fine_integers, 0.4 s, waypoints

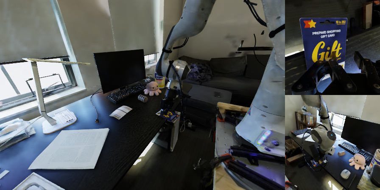R 425 -23 25, 12 47 -87, 20 85 49, 45. Camera 215 531 452, 50 -75 -44, -84 -54 -5
42542,-2333,2512,3403,29537,7662,4480

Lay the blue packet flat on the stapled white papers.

38563,-5196,6072,3945,27970,11049,4530
